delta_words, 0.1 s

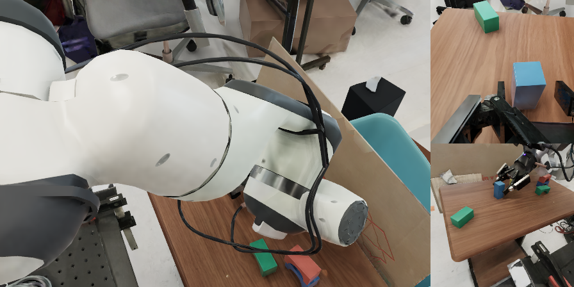R 46 692 503, -45 56 70, 84 1 54, 57. Camera 727, 0 77 64, 100 0 0

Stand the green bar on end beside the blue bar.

R right 4 up 22 near 8 tipaway 0 close 1
